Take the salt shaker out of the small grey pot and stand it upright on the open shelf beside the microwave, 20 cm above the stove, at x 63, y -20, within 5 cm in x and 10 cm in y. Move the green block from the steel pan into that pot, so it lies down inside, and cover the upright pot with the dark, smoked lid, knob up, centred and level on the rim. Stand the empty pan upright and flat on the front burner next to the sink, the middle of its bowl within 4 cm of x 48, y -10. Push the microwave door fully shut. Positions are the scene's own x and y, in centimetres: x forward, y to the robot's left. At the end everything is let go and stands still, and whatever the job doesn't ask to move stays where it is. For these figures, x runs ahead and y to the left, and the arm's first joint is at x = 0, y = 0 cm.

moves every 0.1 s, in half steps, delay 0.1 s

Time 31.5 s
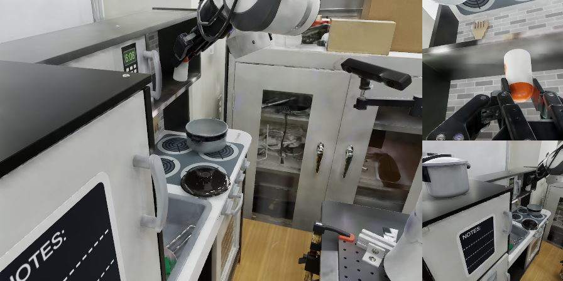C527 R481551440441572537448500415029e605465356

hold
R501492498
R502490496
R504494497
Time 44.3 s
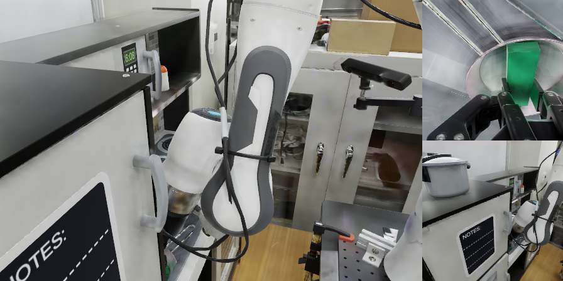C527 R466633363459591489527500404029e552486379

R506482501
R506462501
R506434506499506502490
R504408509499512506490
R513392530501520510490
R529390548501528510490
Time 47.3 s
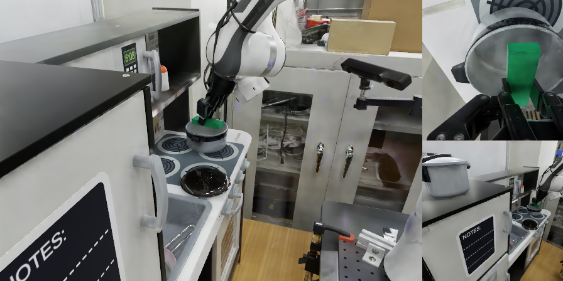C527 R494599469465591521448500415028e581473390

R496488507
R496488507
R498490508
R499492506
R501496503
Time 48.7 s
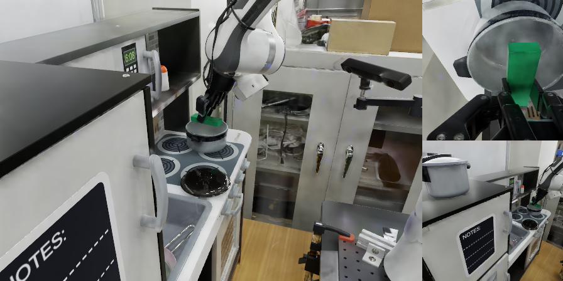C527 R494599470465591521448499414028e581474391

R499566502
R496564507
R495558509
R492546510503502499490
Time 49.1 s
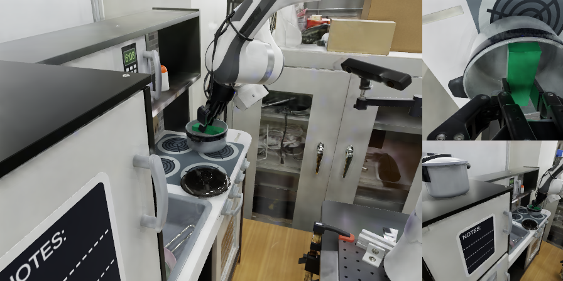C527 R495607469466592519448499414028e578476394

R490536510
R489526512
R489520512
R490514510
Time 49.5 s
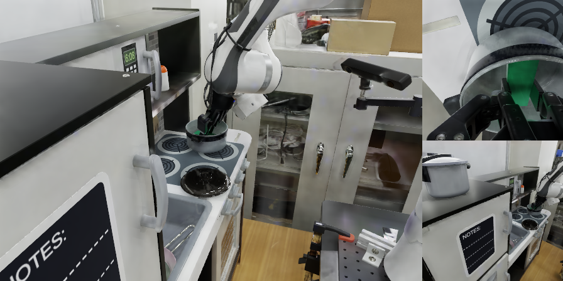C527 R495612469467593519448499415028e577478397

R490508510
R491506509
R491504509
R491504509
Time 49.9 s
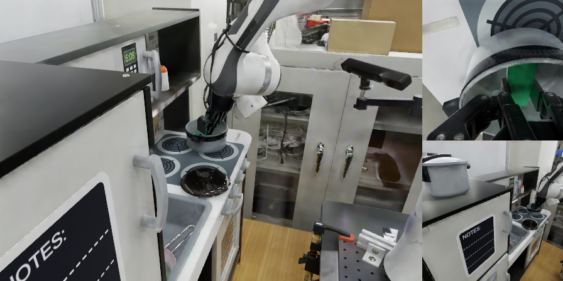C527 R495613469467593519448499415028e576479398

R491504509
R492504507
R495504504
R498504504
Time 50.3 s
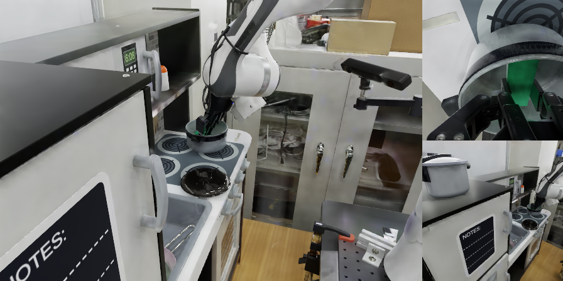C527 R494613470466592520448500415028e575479398

hold
hold
hold
hold
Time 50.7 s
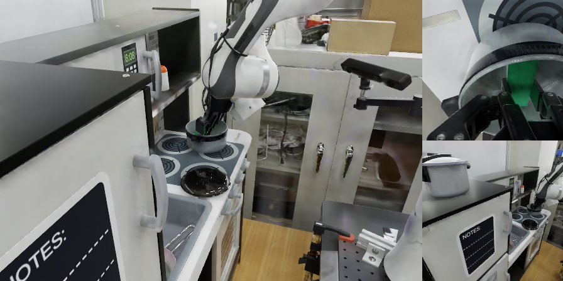C527 R493613471467592521448501414028e575480398

hold
hold
hold
hold
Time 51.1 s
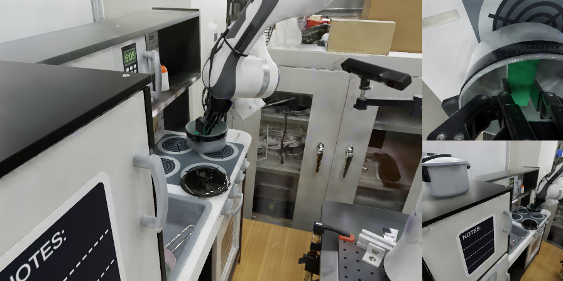C527 R493613471467592521448500415028e575480398

hold
hold
R501498498498500499514
R501498498498500499507
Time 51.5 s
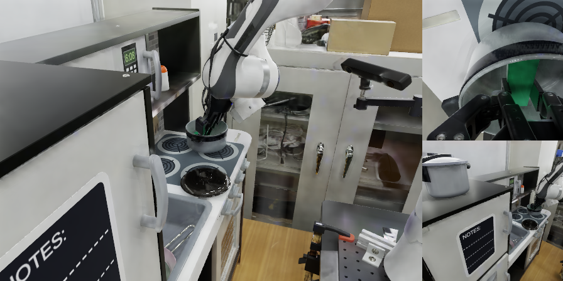C527 R493613471467592521447500415028e575480398

R501498498500500500507
hold
hold
hold
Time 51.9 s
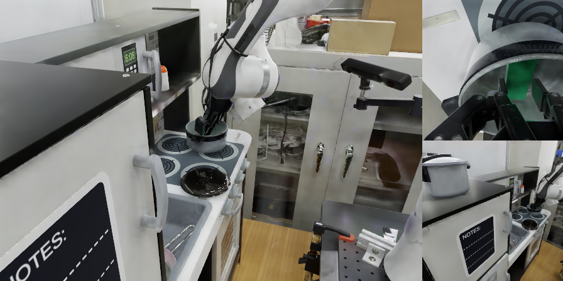C527 R493613471467592521447500415035e575480398

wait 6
R501480498
R502462496
R506438494500498500500
R510422490502498501500
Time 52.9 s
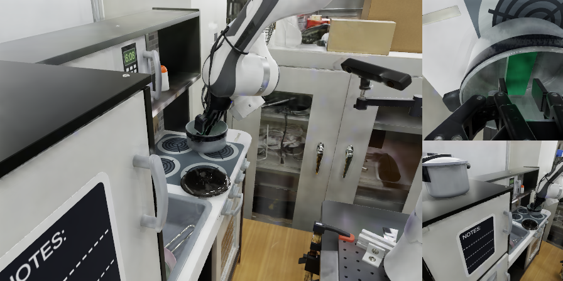C527 R493610471466592521448500415035e576478396

R517418477504496500500
R522424464504496500500
R522438423504492500500
R516448388503488499500
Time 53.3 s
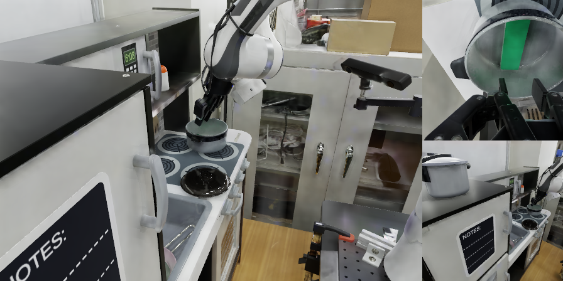C527 R493597469464591523450502414035e581473388

R511470351499482497510
R509486329496482495510
R515510323495482493510
R522528327493482492500
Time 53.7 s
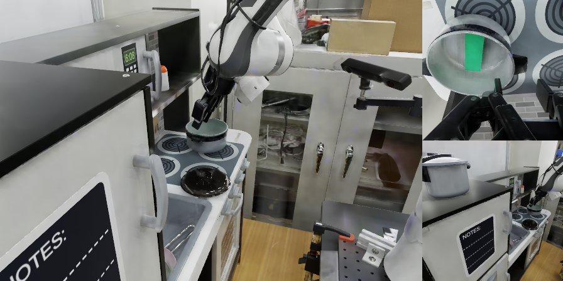C527 R492594450464591519458503409045e586469379

R526538350493486492500
R525542375493488492500
R521534409496492495500
R516526433496496498500
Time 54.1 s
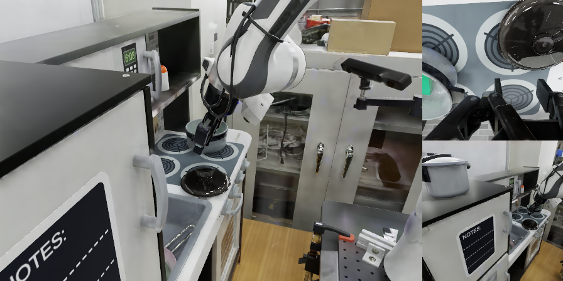C527 R495601425468594512467501405045e588467371

R510518453498498499500
R509512464
R504504477
R502500488
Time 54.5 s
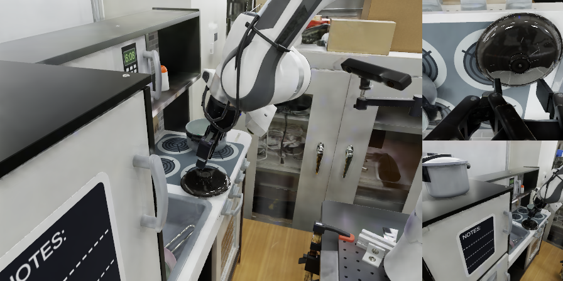C527 R496604419470595510469500405045e588467370

R501496494
R499494497
R499494497
R499494497
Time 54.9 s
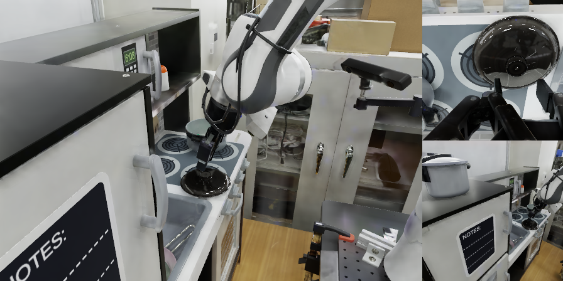C527 R496604418470595510469500405045e588467370

R502496496
R502496496
R502498496
R501498498
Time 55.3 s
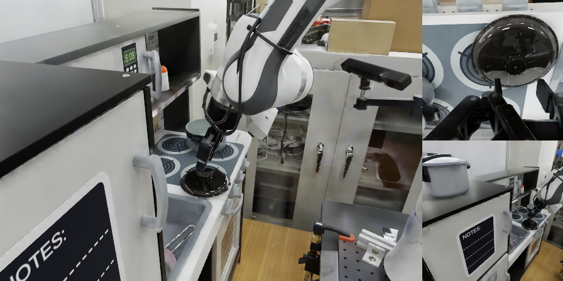C527 R496604418469594511468500405045e588467369

hold
hold
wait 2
R499512502498498499500
R499524502
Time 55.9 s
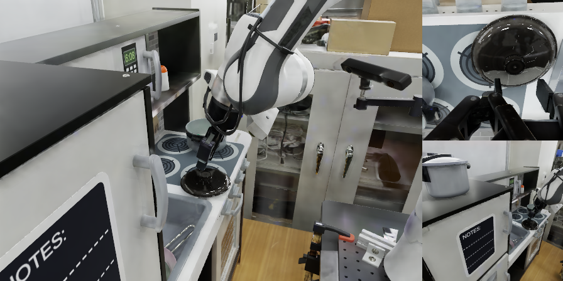C527 R497603418469594511468500405045e588467369

R499534502499496497500
R497542501499494497500
R495548502499494497500
R494548503499494497500
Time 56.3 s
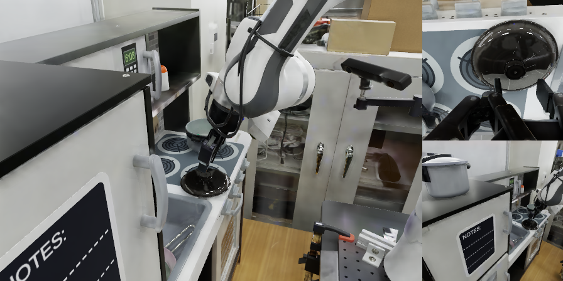C527 R497605417469594511467500406045e588467370

R492546502501494498500
R491540504501492498500
R491532504501492498500
R491524504501492498500
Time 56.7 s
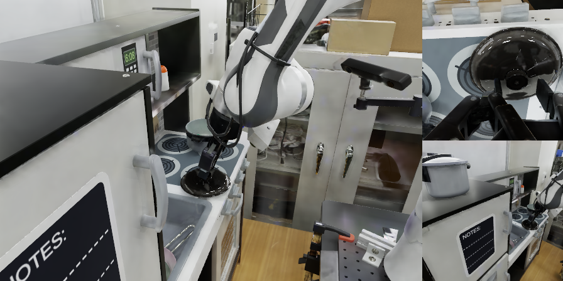C527 R498610417469595511467500406045e584468373

R491518504500494500500
R490514506500494500500
R490514506500494500500
R492514507501494498500
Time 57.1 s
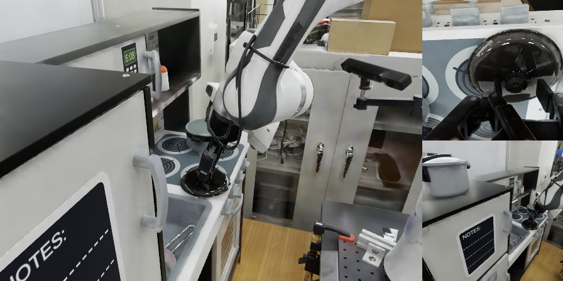C527 R497611417469595511468500405045e583468374

R493514508498496499460
R491510509498496499460
R491506509500498500460
R493502505500500500472
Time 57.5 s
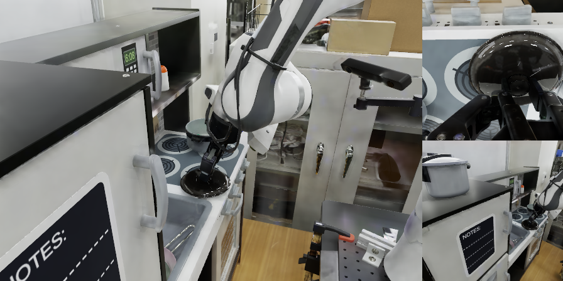C527 R497612418469595510470500405027e582469375

R498502499498500499473
R499502497498500499473
R501502498498500499473
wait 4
R497480501
R494460506500498500490
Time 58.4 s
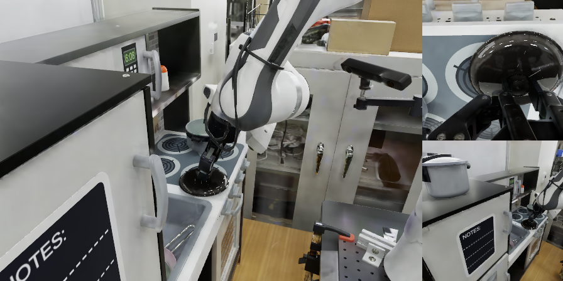C527 R496612418469595510470500405027e582469375

R488430526502498501490
R487402545507498504490
R494380570509498505490
R503368586511498506490
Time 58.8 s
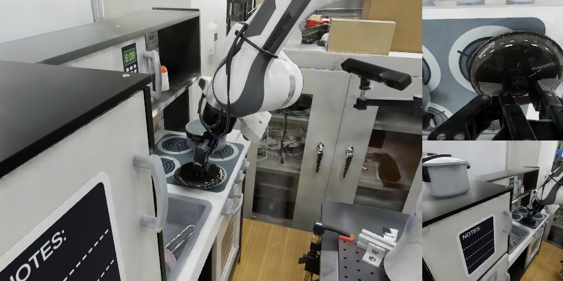C527 R493606421469595509470499405027e584468374

R511386609510500503490
R515406627508502502490
R516446646505502498490
R515478659502504496490
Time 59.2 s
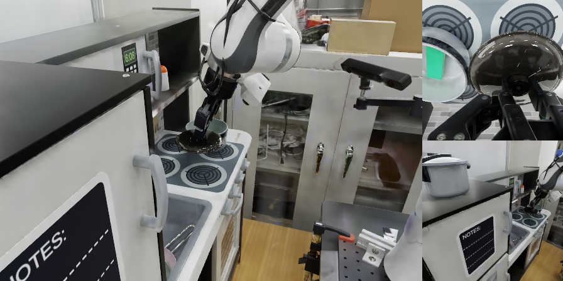C527 R494591437467594511469501405027e590467372

R509502646
R500520628497502496490
R493524599
R491518575497500496490
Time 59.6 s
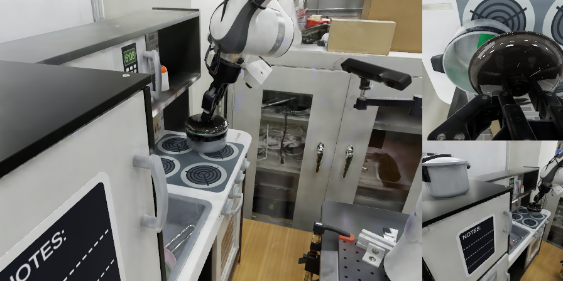C527 R497591458468594511467500406027e587469380

R492508557
R496500545
R497492530
R499488518
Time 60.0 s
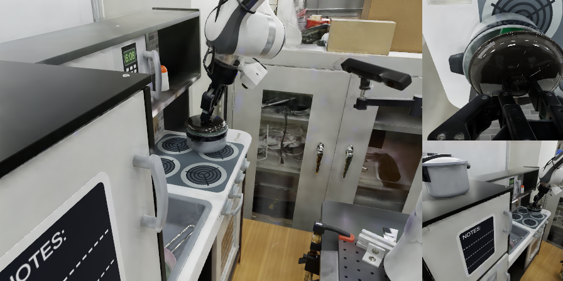C527 R496595467469594510467498406027e583472388

R501486510
R502486505
R503488504
R504488502
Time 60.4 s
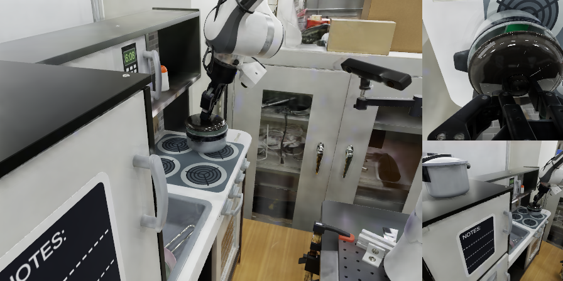C527 R495595468469595510467499405027e583473389

R503490499
R502492496
R501492494
R501494494
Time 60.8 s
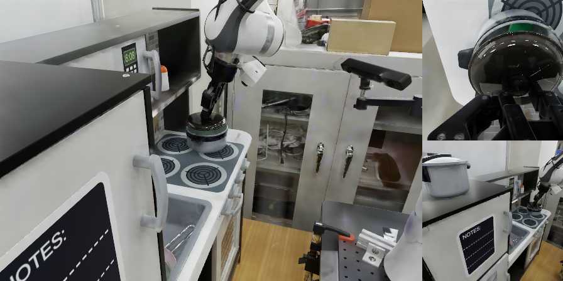C527 R496594469469595511468500405027e583472389

R501496494
R503498495
R503500495
R505502496
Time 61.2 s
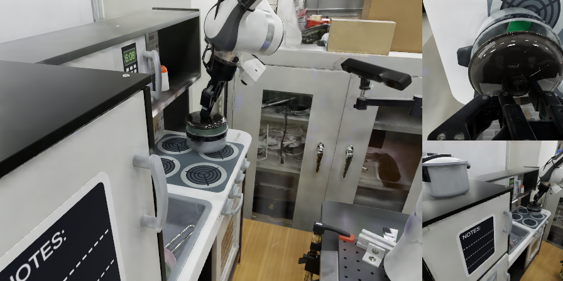C527 R495593469469595511468500405027e583472388

R504502497
R504502497
R504502497
hold
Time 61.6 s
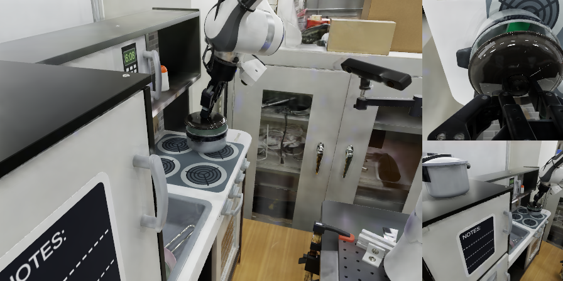C527 R496593468469595510467500406027e583472388

hold
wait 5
R499506502
R502512501
R502514501
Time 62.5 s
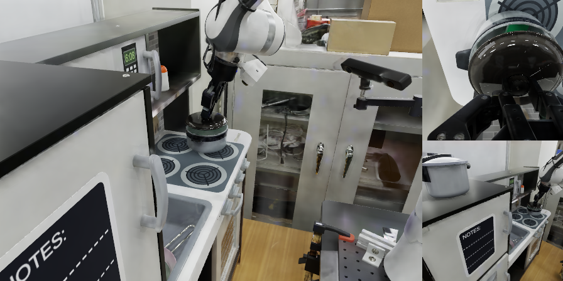C527 R496594468470595510467500406027e583472388

R502516501
R501514503
R498514504
R497514505
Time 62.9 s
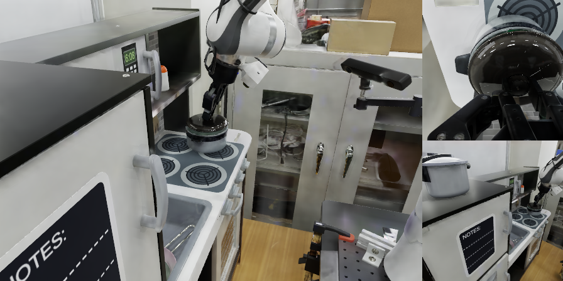C527 R497595468470595511467500406027e583472388

R495516504
R494516506
R494518506
R492516507
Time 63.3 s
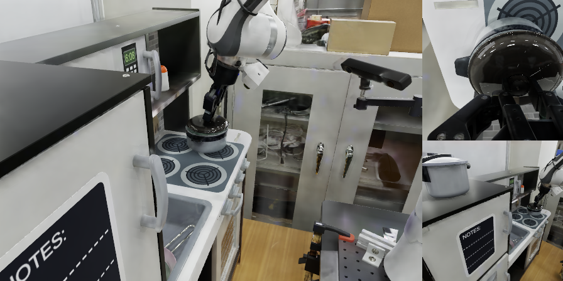C527 R498595467470595511467500406027e583472388

R492514507
R491514509
R491514509
R491514509
R492512507
R492508507
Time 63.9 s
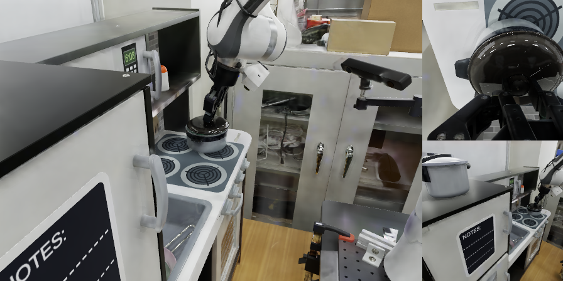C527 R498597467470595511467501406027e583472388

R491502504
R492502502
R494500503
R495498502
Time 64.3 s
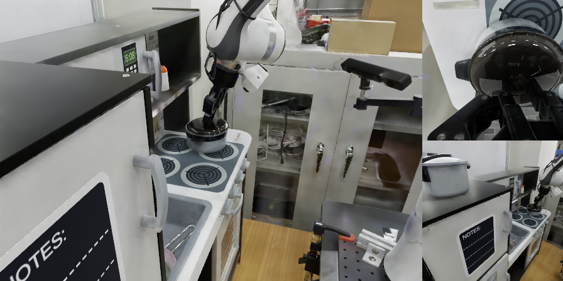C527 R497597468470595511467501406027e582473389

hold
hold
hold
hold
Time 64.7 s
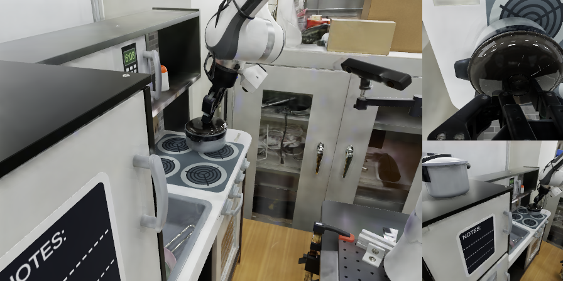C527 R496597468469595511467500406027e582473389

hold
R503498499498502499515
R503498499498502499515
R503498499498502499515
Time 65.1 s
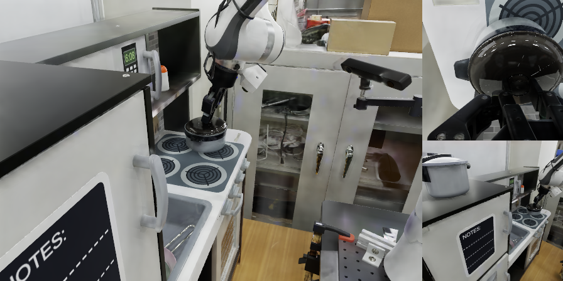C527 R496597468469595511467500406033e582473389

R503498499498502499508
hold
hold
hold
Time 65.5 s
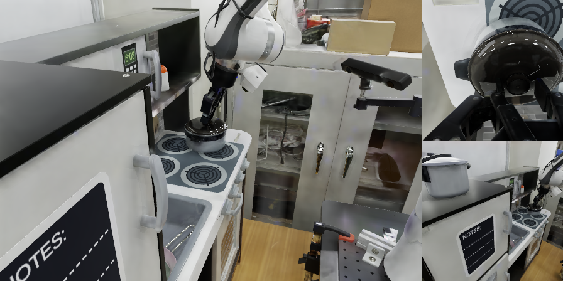C527 R496597468469595511467500406041e582473389

hold
hold
hold
hold
R499484497
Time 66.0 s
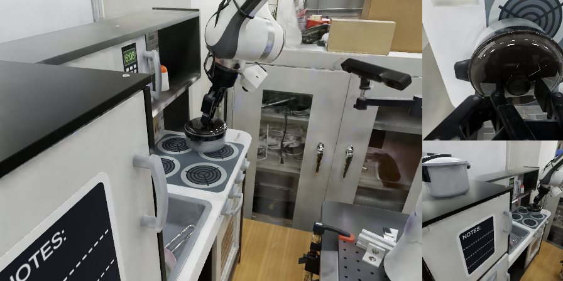C527 R496597468470595510467500406041e582473389

R498466495501500503500
R495458484500500504500
R493456471499500506500
R482466433495496509500
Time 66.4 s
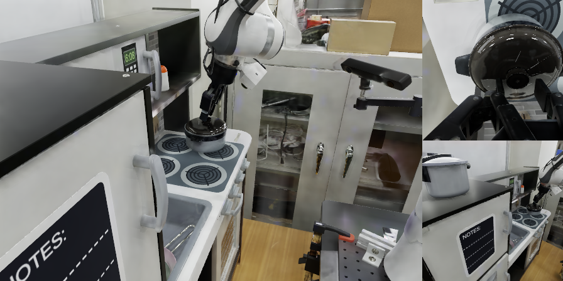C527 R495594468468594510466499406041e583472388

R477478401492492510500
R472494357491486509484
R469504328491482509484
R473512312490480506485
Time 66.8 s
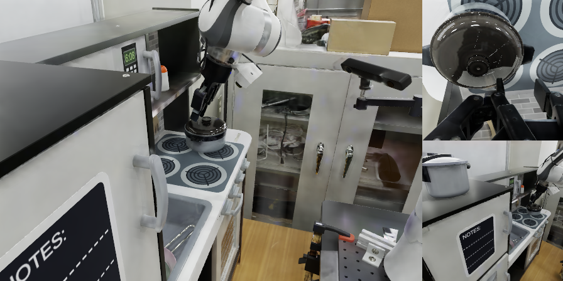C527 R489592455464593504468491406033e584470383

R476516307490480506500
R489526312488484505500
R500534317488486505500
R502552330487488502500
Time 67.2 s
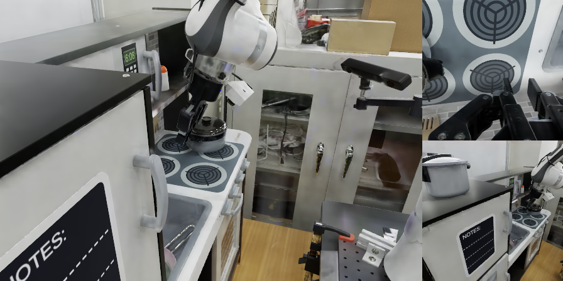C527 R481596421461591489477479405025e584469376

R500566338487488502500
R488582352490488501500
R474596360491486500500
R466598383494486499500
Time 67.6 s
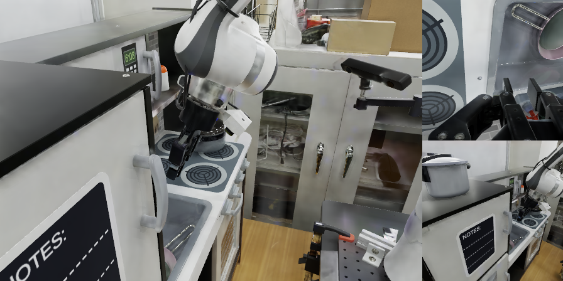C527 R479604395461589478482469407025e580469373

R461598401494486499500
R461580430496488500500
R462564452496490503500
R468548471499492502500
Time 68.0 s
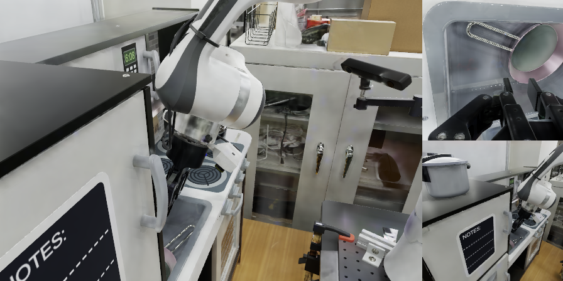C527 R475615381464589472486465407025e572473377

R475538479501494503500
R483526489504496505500
R490518497507496504500
R496512500507496504500
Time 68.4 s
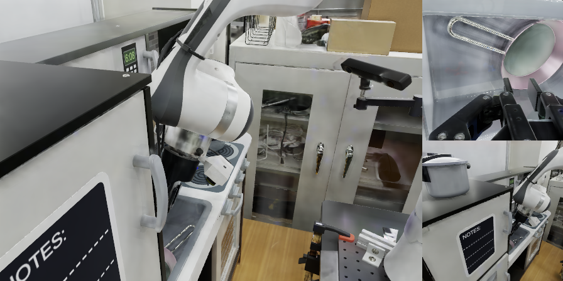C527 R472620377465588468487462408025e567477381

R498510504507496504500
R500508504507496504500
R500510504506498501500
R503510504
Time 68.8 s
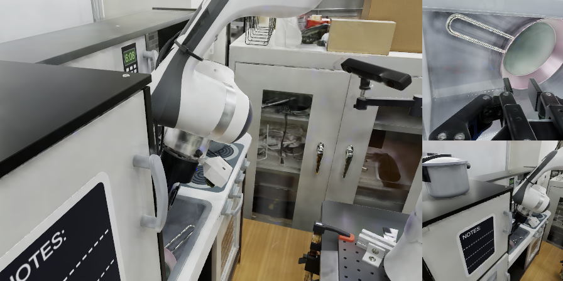C527 R471620377464588469489463408025e566477381

R502508501
R503506504
R503502504
R502500505
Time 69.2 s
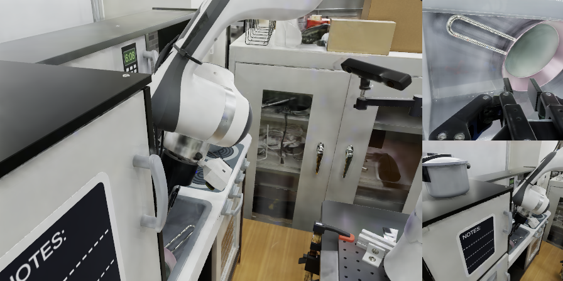C527 R471621377464589470489465407025e565477381

hold
hold
hold
hold
